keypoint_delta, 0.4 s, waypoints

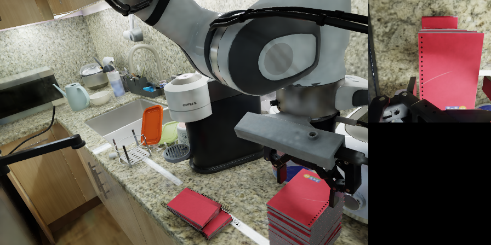R 152 339 336, -1 100 0, -63 0 78, 88. Camera 498, -9 43 90, 98 20 0

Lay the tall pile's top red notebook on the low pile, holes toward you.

R500503499500500502500500502
